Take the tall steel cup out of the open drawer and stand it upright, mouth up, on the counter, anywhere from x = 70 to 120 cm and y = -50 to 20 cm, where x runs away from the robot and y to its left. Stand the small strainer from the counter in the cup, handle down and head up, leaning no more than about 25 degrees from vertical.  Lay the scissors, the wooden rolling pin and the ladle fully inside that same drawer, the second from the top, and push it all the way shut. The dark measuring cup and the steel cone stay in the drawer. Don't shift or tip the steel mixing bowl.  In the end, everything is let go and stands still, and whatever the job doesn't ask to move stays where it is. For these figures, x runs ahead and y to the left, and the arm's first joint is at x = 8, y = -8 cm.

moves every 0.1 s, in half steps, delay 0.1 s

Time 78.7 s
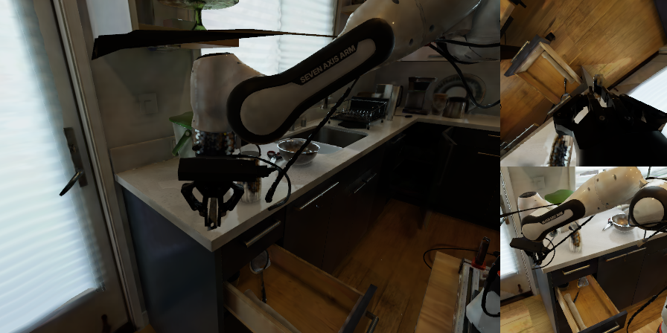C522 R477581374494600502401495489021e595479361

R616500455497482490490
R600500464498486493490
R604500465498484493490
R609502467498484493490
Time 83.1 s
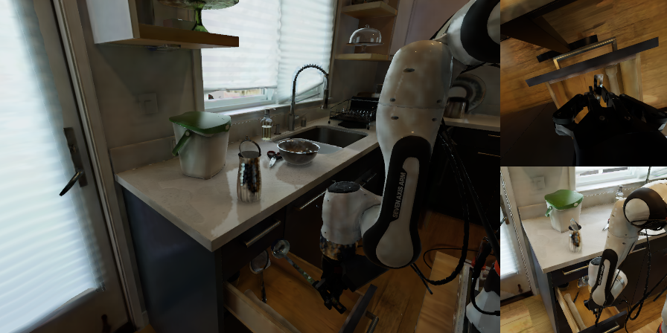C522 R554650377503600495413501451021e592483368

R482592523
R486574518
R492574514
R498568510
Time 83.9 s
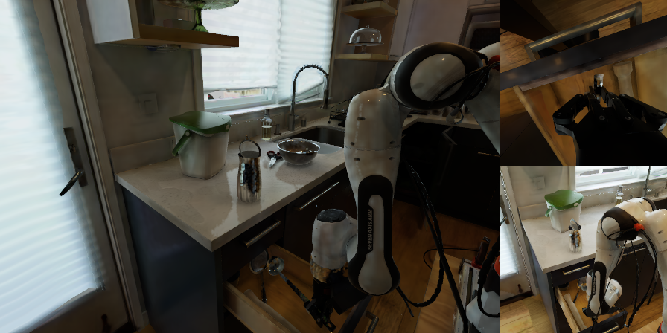C522 R551671380504600495413501451021e577501375

R503526508
R503520508
R503516508
R504516506
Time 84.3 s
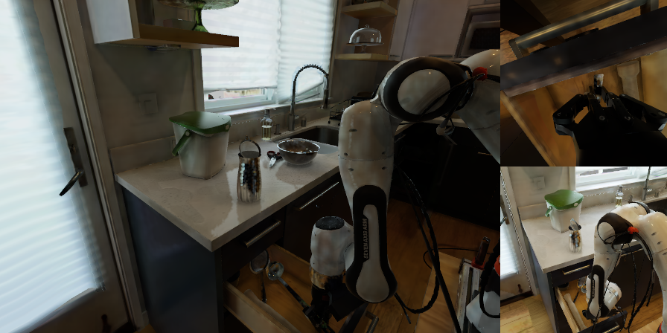C522 R551675380504600495413501451021e574506376

R504516506
R506514507
R506508507
R506502507
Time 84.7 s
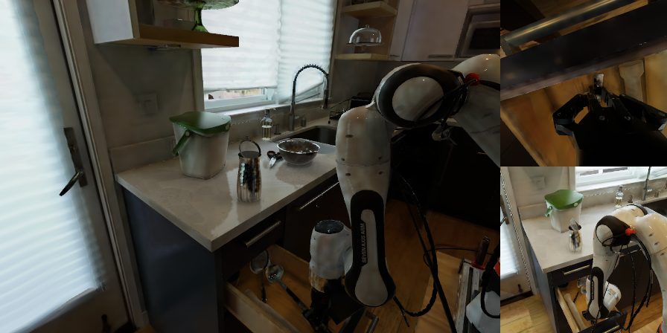C522 R551678380504600495413501451021e573509376

R506500507503502503514
R506500507503502503514
R507500505503502503514
R508500501502502501508
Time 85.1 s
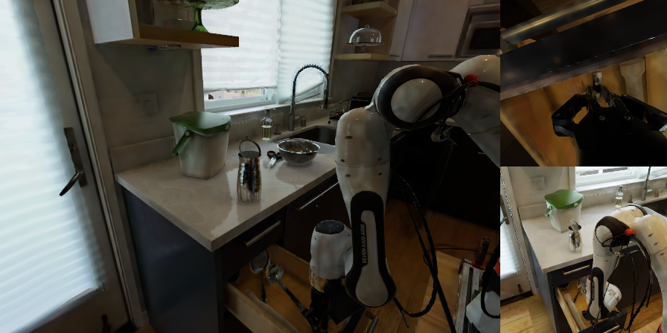C522 R550678380502600496413500452031e572509376

R508498497
R508498497
R508498497
R508498497
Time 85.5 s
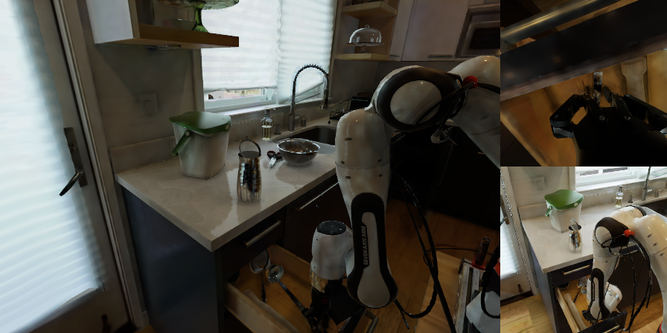C522 R551678381502600497412500452035e572510376

R506498496
R505498498
R505498498
R504498500
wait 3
R503452499
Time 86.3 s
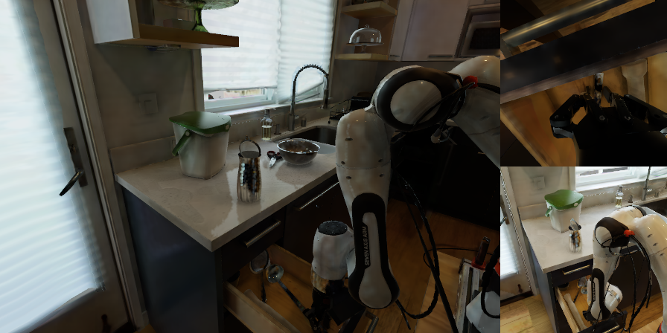C522 R551678380502600496412500452035e572509376

R500404500
R500360506
R498326512
R499356508499500502507
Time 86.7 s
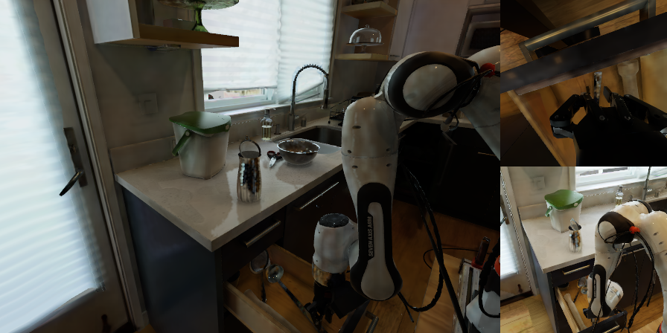C522 R552670381503600497412501452035e577502374

R507356522501504503507
R515358534504506501506
R520356555508512501500
R519350574513518501500
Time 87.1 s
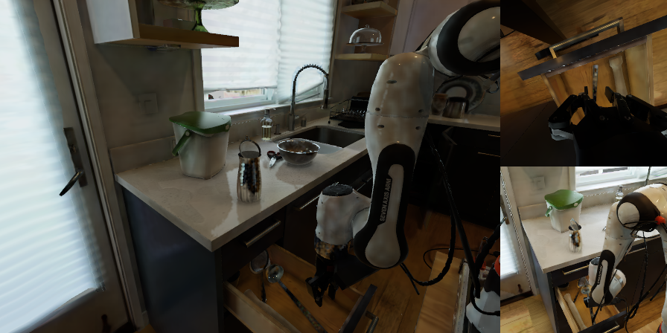C522 R552651385502600498411501455042e592485370

R522350588516520502500
R525354596518522503500
R528358599518522503500
R528362599518524503500
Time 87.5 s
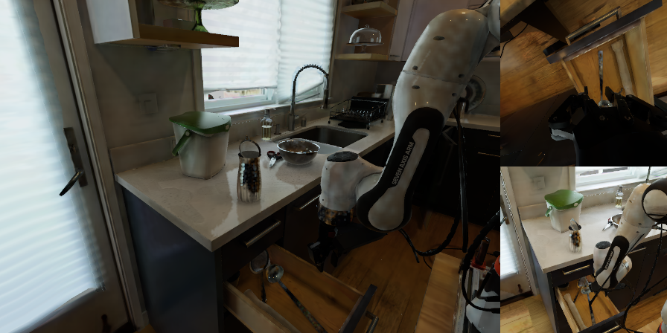C522 R555632398502600505407504464043e609473364

R526364598518524503500
R527364601518524503500
R526366604518524503500
R524364610518522503500
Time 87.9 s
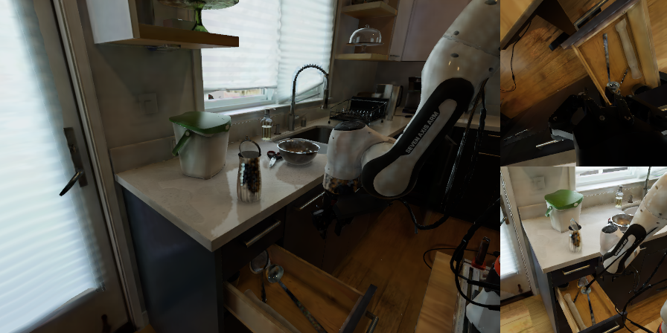C522 R560614412502599513403506476043e625468358

R520366615519522501500
R517366616519524501500
R508374623521524502500
R500380629522526500500
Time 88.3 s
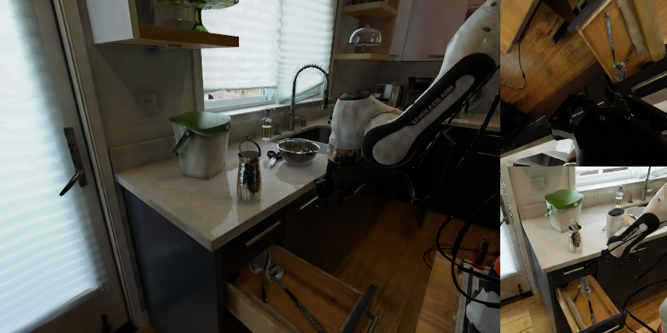C522 R563597427503598521401506489043e635466353

R489402622520524499500
R479422614518522498500
R471438609516520498500
R474460584510514497500
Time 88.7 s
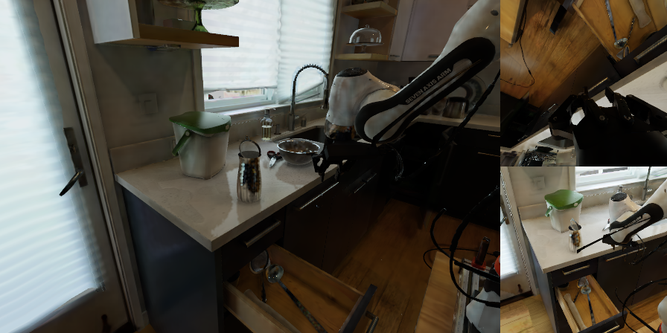C522 R563583443505595530400504502043e637466352

R464472587510512497500
R458478593510514495500
R449478603512516496500
R456482586510512495500
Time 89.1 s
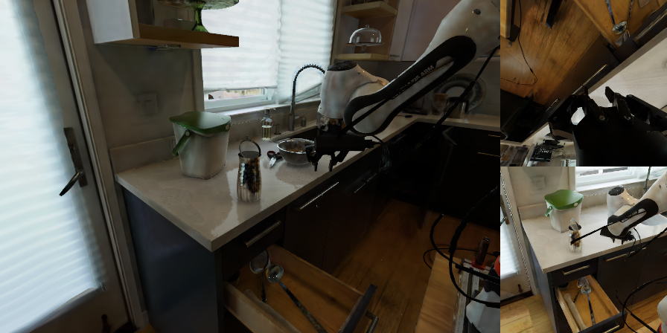C522 R560578453506594534400504509043e632466355

R451488588510512495500
R445490592510512497500
R438490600511514498500
R446492584510512497500
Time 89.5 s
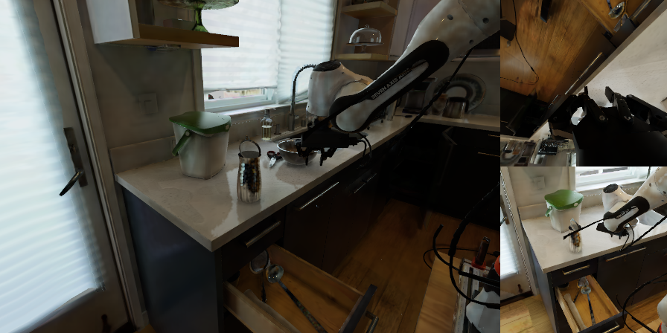C522 R554577463509592538401503516043e625468361

R443496587510512495500
R439498590510512495500
R433496596510514497500
R441496580508512497500
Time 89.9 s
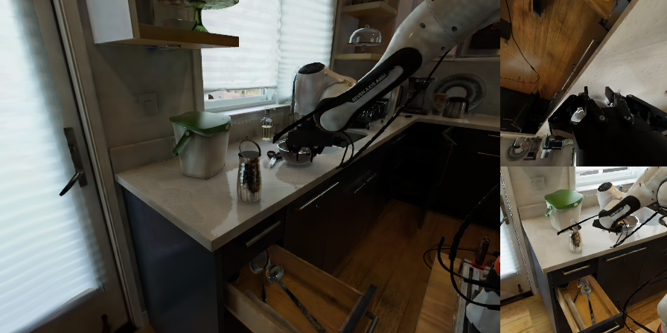C522 R548577473511590542402502522043e617471368

R440498584510512497500
R436498587510512497500
R429496595511514498500
R439496579510510497500
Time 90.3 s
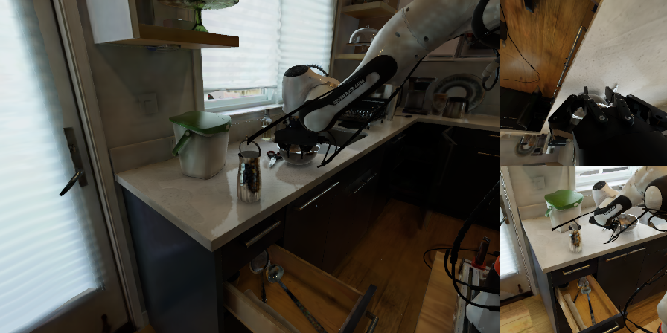C522 R542577482514588544404501528043e609476374

R438500583510512497500
R438502588510512497500
R435502597511514498500
R445502582510512497500e430568542
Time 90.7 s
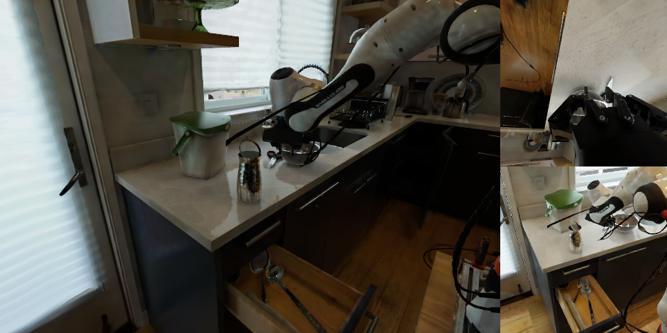C522 R535578492517587547406499534043e602482379

R447512587511512498500e430576543
R446520589511514498500
R446526590511514500500
R448536596510516502500
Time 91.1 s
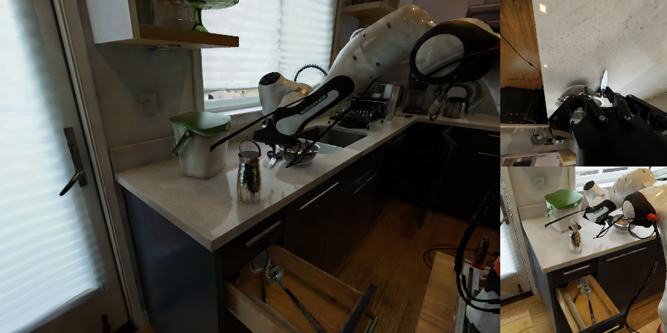C522 R530579503520583551408498540043e594490385

R456540592508516501500
R460542585508514501500
R468530565504510501500
R474526556504508501500
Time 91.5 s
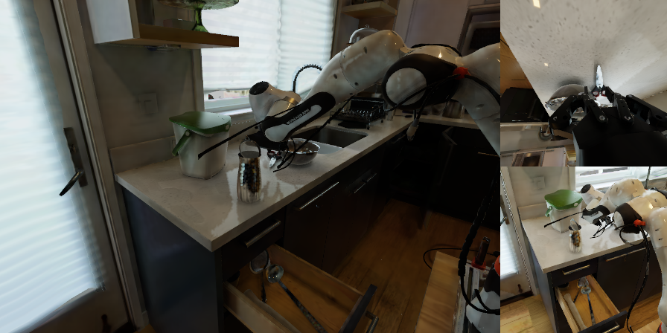C522 R526585513524580554411496546043e587502391

R479522548503508503500
R483520545503506503500
R485520539501506503500
R486518535
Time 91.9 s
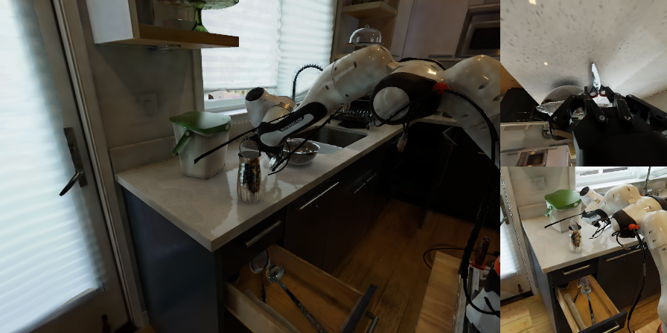C522 R525588519526579556413495549043e584509395

R486518531499504502500
R487516529499504502500
R487516527501504503500
R489516528
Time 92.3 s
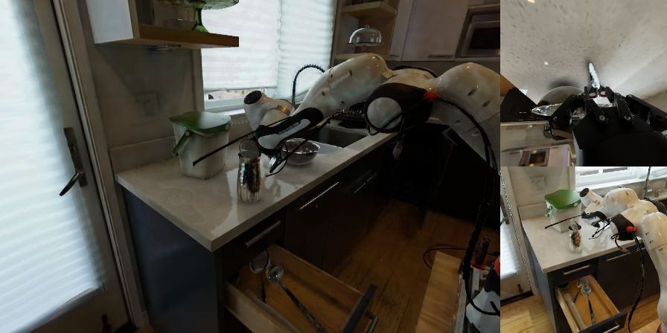C522 R524590522527578556414494550043e583513397

R489512522
R491508518
R491506512
R492504510
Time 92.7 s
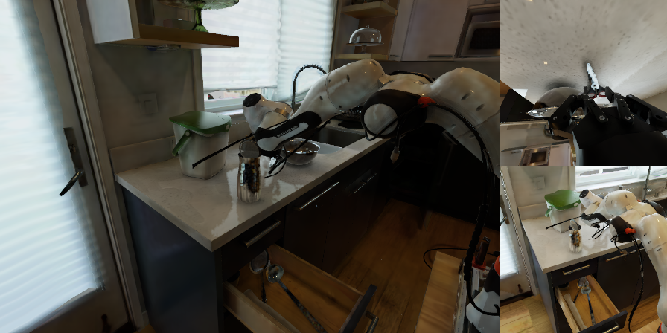C522 R524592524528577557414494550043e583516398

R493504508
R495504509
R495502509
R495500509
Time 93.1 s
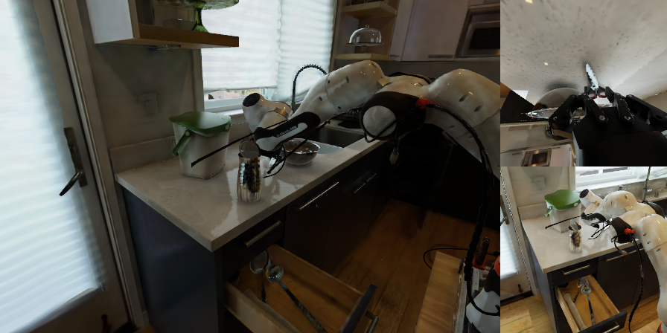C522 R524592524528578556415493552043e582517398

R496498505
R497498503
hold
hold
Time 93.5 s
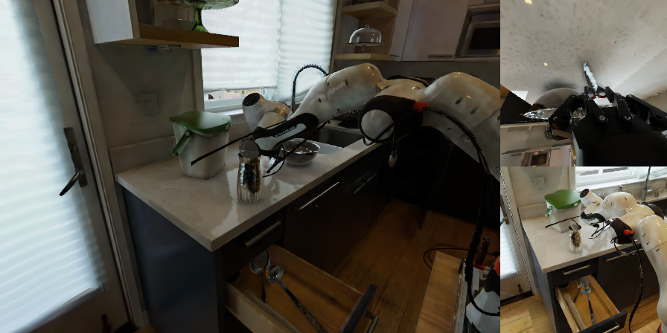C522 R523592525527578556415493551043e582519399

hold
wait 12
R507514505
R512530513
R514538518
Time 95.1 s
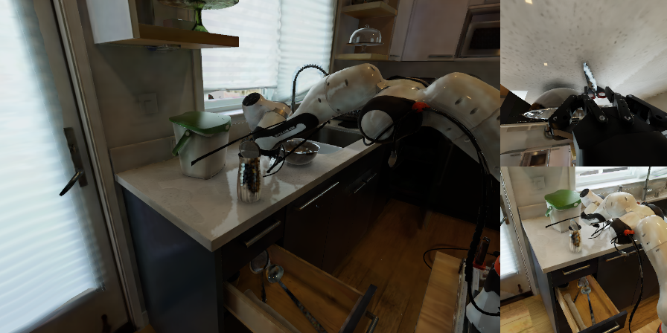C522 R523593525527579556414493551043e582519400

R513542522
R506538524
R500530523
R491522522503498503500
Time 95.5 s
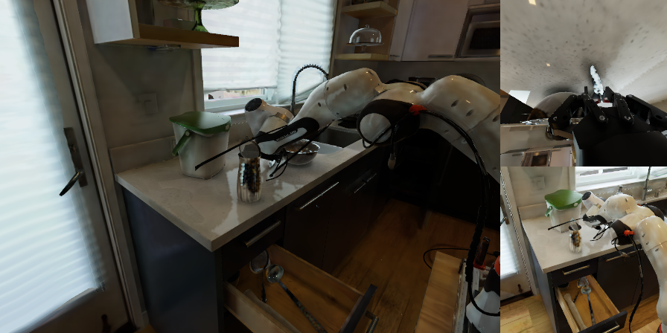C522 R527598527529579554415496553043e583521401

R488516519505498504500
R485514518505498504500
R485512516505496504500
R486516514505496504500
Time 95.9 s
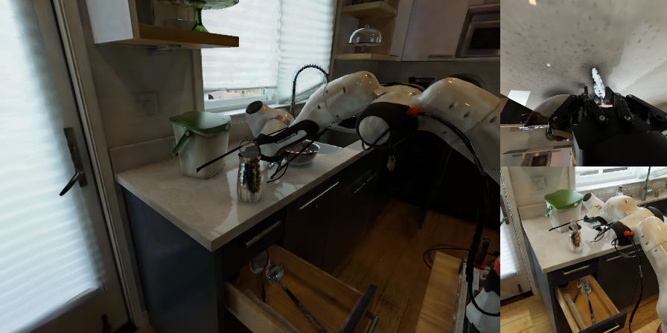C522 R528600527530579554415496553043e583523402

R486518514505496504500
R486518514505496504500
R486518514505498504500
R486518514505498504500
R486518514505498504500
R489518513505498504500
R489518511
R490518509503498503460
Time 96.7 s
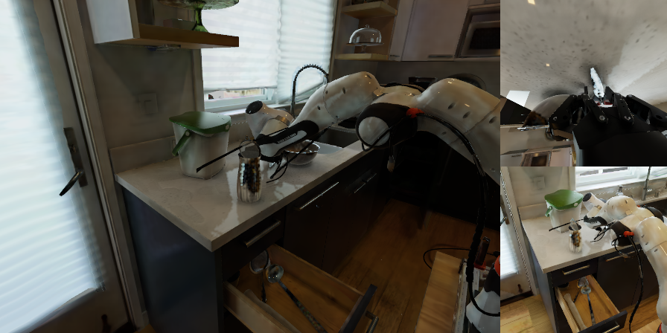C522 R527600528529579554415495552043e583523402

R492518510503498503460
R493520508503498503460
R493516506501498503469
R496518505501500503477
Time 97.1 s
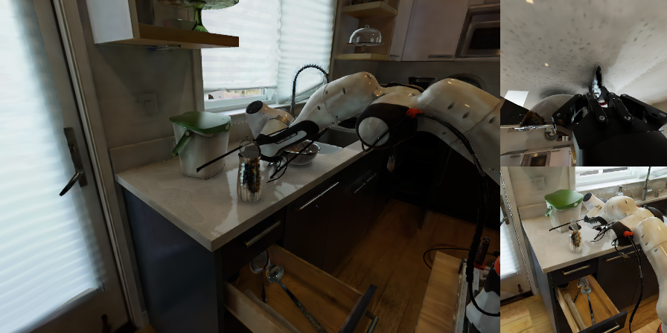C522 R527600529528579555415494552024e583523402

R497518503501500503477
R497518503501500503477
R497518503
R497518503
R497518503
R497518503
R490504503
R481490504
R471478491497496503490
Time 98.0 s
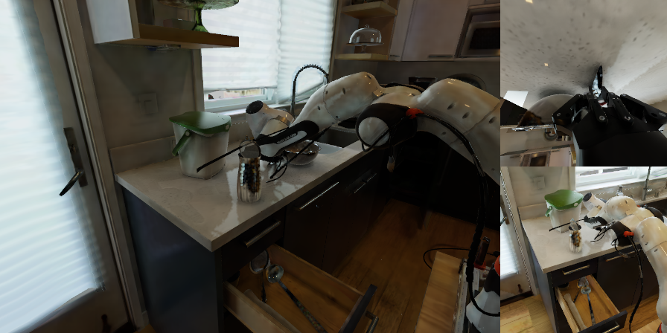C522 R527600529528579555415494552023e583523402

R463466479494492504490
R459454461488486504490
R460444448483482506490
R466438439481480505490
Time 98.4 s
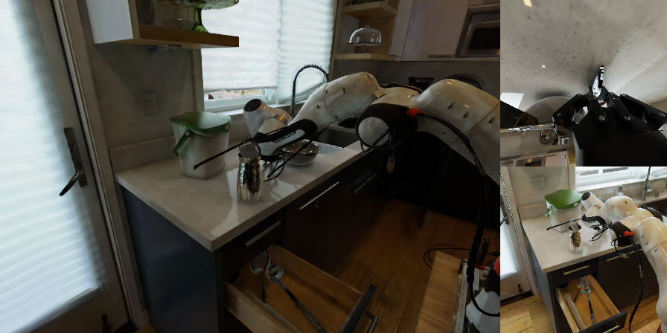C522 R520599526523581554412493548023e583523402

R476438439481480505490
R486444441482484502490
R499458452487488501490
R502466456487490499490
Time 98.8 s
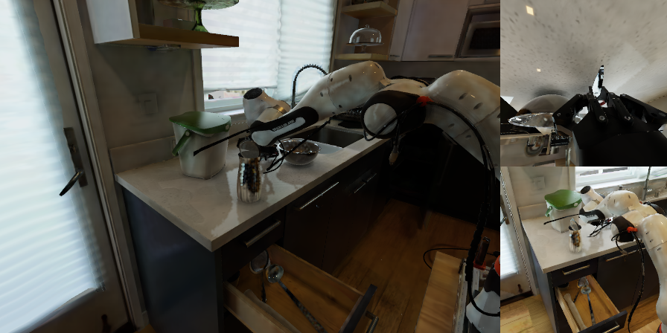C522 R514593520515585550409493540023e584518400

R505472459487492499490
R504472461489492500490
R506470464490494498490
R505468465492494499490
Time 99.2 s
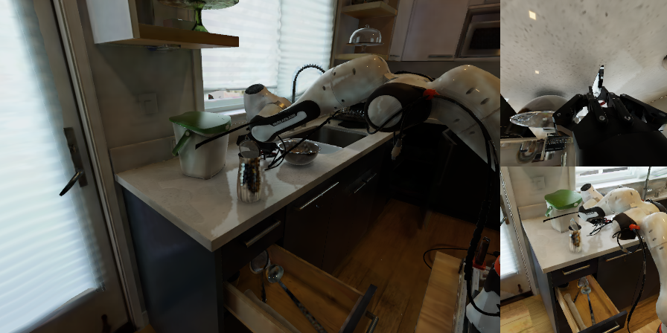C522 R512591517512588547407493537023e585515399

R505468465492494499490
R507468466492494499490
R509470467492494499490
R513472473493496497490
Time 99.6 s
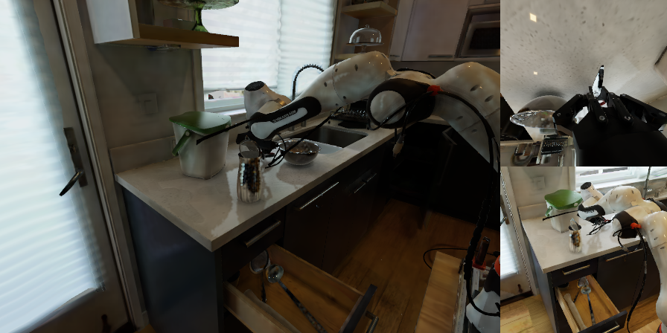C522 R511590515510589545406493534023e585513399

R515476478494498498490
R516478481
R516480481
R514478480
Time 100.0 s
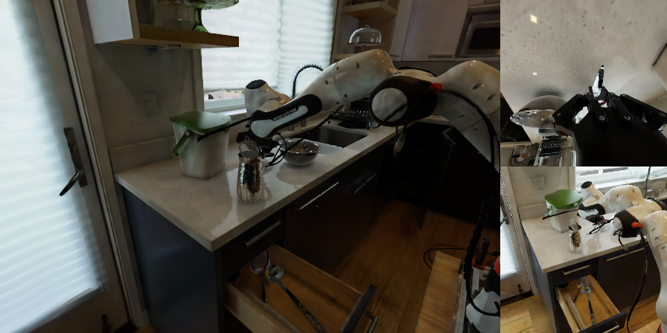C522 R510589514509589544406493533023e586512398

R514480482
R510484487
R507492492
R503500497
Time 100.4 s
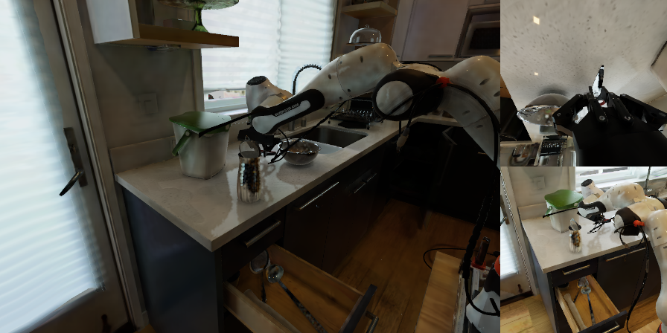C522 R512586512510590543406494533023e587509397

R500506500
R497506503
R496504505
R494500504
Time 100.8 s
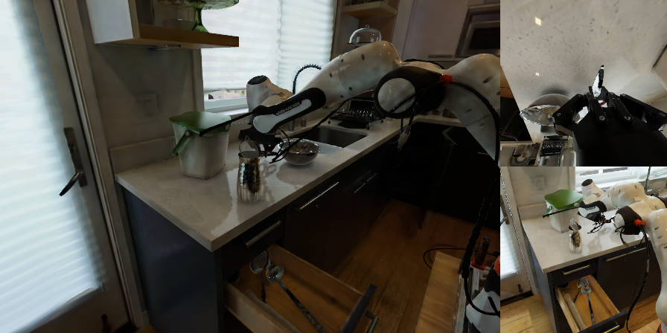C522 R513587511510590542406495533023e587508397

R494500504
R494500504
R495500507
R495500507
R495500507
R495500507
R495500507
R495500507
R498500506
R498502506
R499502504
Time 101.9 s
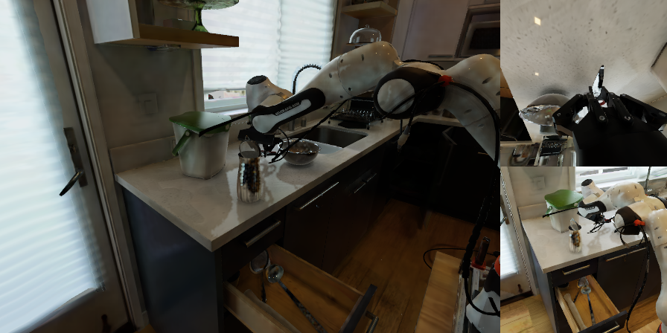C522 R512586511510590542406495533023e587508397

hold
hold
hold
hold
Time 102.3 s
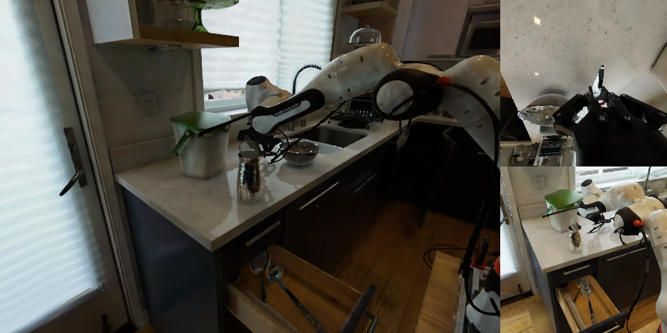C522 R512587511510590543406495533023e587508397

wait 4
R500480489503484497490
R498460478507468494490
R503446465509454488490
R515438450510446487490
R533440427505448487490
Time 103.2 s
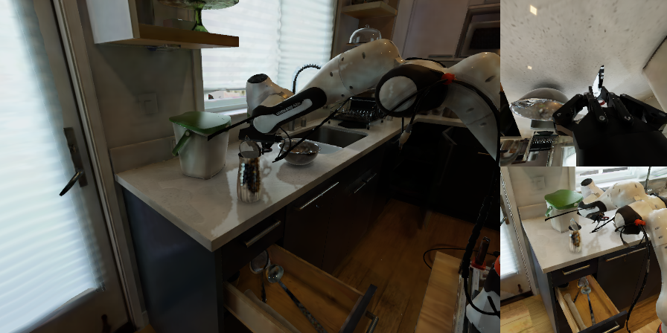C522 R509583512506588547402495520023e588505395

R549446407502450490490
R556456399498456493490
R564470390498458495490
R573480384495460496490
